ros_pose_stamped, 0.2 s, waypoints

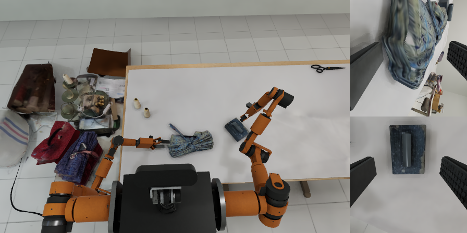R 516 -477 216, 12 7 -99, 52 -85 0, 71. L 420 10 62, 9 -90 -44, 3 -44 90, 71. Camera -82 -19 1359, 48 -2 -88, -4 -100 1
right_pose: {position: {x: 0.5162, y: -0.4767, z: 0.2165}, orientation: {x: -0.960, y: -0.272, z: -0.067, w: 0.017}}
right_gripper: {position: 0.0710}
left_pose: {position: {x: 0.4202, y: 0.0105, z: 0.0618}, orientation: {x: 0.847, y: 0.037, z: 0.028, w: 0.530}}
left_gripper: {position: 0.0711}

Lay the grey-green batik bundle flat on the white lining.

right_pose: {position: {x: 0.5163, y: -0.4763, z: 0.2157}, orientation: {x: -0.960, y: -0.272, z: -0.063, w: 0.017}}
right_gripper: {position: 0.0726}
left_pose: {position: {x: 0.4200, y: 0.0212, z: 0.0617}, orientation: {x: 0.848, y: 0.041, z: 0.026, w: 0.528}}
left_gripper: {position: 0.0725}
